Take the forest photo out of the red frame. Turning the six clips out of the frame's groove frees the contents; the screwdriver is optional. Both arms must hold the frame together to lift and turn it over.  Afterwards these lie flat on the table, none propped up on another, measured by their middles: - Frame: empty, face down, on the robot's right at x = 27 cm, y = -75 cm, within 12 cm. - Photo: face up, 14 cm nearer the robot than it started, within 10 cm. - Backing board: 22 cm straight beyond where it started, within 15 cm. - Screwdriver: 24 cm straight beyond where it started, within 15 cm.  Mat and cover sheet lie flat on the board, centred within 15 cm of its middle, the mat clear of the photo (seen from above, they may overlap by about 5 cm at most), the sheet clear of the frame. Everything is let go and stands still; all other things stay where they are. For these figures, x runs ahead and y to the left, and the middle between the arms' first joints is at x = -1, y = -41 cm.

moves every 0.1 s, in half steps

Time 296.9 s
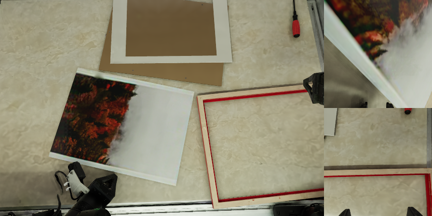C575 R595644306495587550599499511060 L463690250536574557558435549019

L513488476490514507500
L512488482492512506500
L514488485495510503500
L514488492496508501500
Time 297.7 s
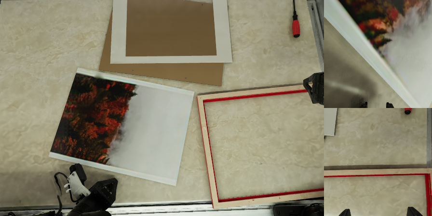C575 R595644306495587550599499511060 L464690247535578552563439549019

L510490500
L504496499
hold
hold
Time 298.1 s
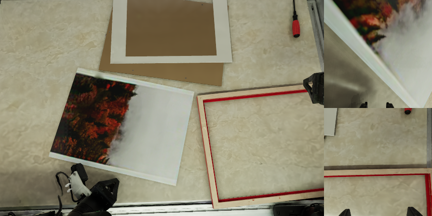C575 R595644306495587550599499511060 L465689247536578551563439548019

hold
L495460506500500500540
L490422510500500500540
L478390520505510511525
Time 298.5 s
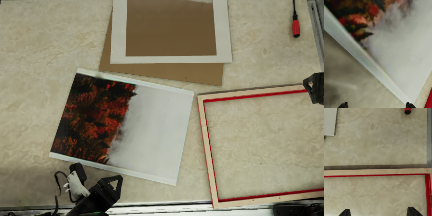C575 R595644306495587550599499511060 L466681247540576551561436547058

L459388529508518526500
L429414538513532550500
L411436540515546567500
L403448543517556576500
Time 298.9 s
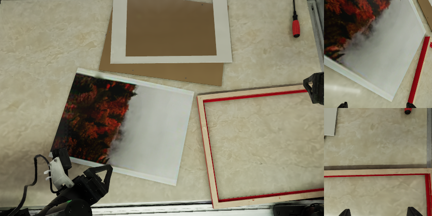C575 R595644306495587550599499511060 L460661255536576554573441535059

L404448545517566576500
L406452546517572573500
L406454546515576570500
L408456547515580567500
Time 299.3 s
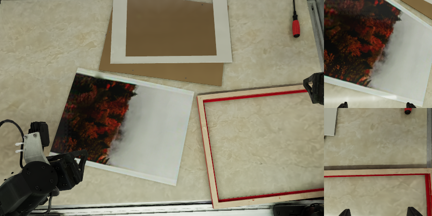C575 R595644306495587550599499511060 L445651266525581553593466509059

L415456550515584563500
L417460553517586559500
L421462555517588556500
L454478535511570541500
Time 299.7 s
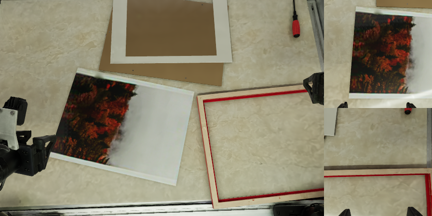C575 R595644306495587550599499511060 L429642276519582554597492478059

L489492515507552527500
L514506500500536514500
L515508497499520506500
L511504502500512500500
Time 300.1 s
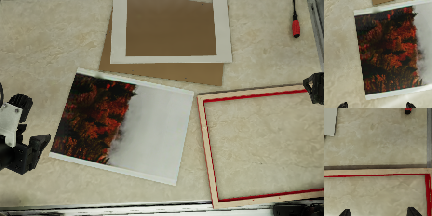C575 R595644306495587550599499511060 L428642276519584551593502462059

L509500503500506497500
L509500503
L505500504
L503500505
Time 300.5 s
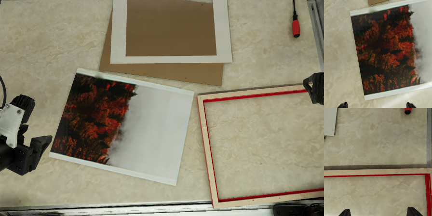C575 R595644306495587550599499511060 L429642276521584550591501459059

L502500506
L502500506
L501500504
hold
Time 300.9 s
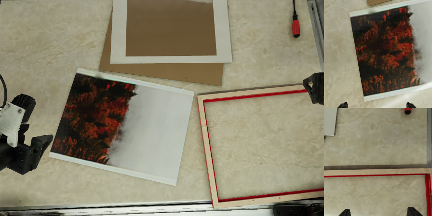C575 R595644306495587550599499511060 L430642277522583551591501459059

hold
hold
hold
hold
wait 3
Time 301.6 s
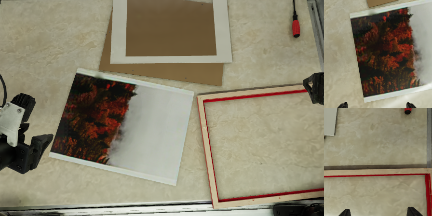C575 R595644306495587550599499511060 L430642277522583551591501460059

hold
hold
hold
hold
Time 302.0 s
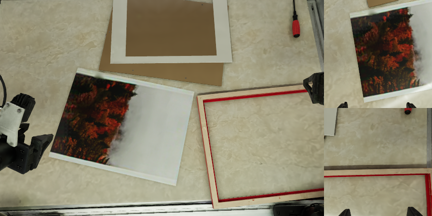C575 R595644306495587550599499511060 L430642277522583551592501460059

hold
hold
hold
hold
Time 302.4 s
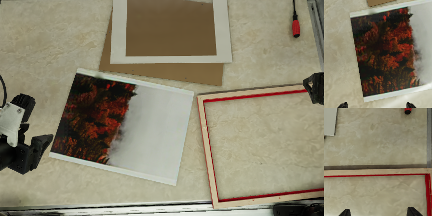C575 R595644306495587550599499511060 L430642277522583551592501460059

done
